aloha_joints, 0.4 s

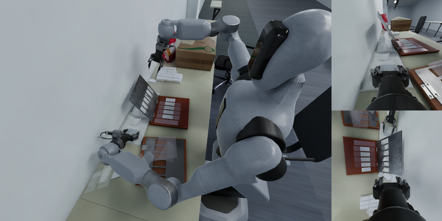R joints -111 -28 83 85 17 -10 -75, 557 -407 277, 33 4 -94, 94 11 33, 60. L joints 11 -72 17 -46 -14 1 69, 594 -47 18, -1 -85 -52, -100 1 0, 83. Camera 224 486 876, 18 -66 -73, -96 -26 0
[0.188, -1.258, 0.301, -0.810, -0.247, 0.015, 1.198, 0.92, -1.936, -0.486, 1.454, 1.485, 0.294, -0.181, -1.313, 0.67]

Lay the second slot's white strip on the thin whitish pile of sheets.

[0.348, -1.128, 0.271, -1.247, -0.272, 0.255, 1.076, 0.92, -1.936, -0.486, 1.454, 1.485, 0.294, -0.181, -1.313, 0.68]
